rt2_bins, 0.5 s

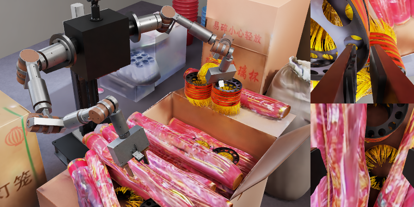R 691 -353 1001, 33 13 -93, 2 -99 -13, 72. L 424 431 926, -40 20 -90, -43 -90 -1, 11. Camera 1494 -998 1998, -61 56 -56, 67 74 0

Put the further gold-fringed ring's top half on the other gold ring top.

0 128 128 128 128 128 128 0 129 126 139 128 128 127 162
